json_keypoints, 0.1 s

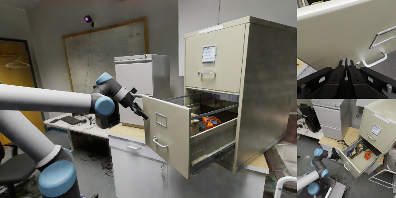R 406 -128 329, 42 -53 -74, -78 -63 0, 1. Camera -202 -540 591, 82 52 -22, 52 -85 -5
{"arm": {"points": [355.1, -64.9, 417.2, 414.0, -121.6, 328.8, 397.5, -134.8, 328.8]}}

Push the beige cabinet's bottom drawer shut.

{"arm": {"points": [370.1, -73.2, 418.9, 428.8, -130.5, 330.8, 413.1, -143.0, 330.7]}}
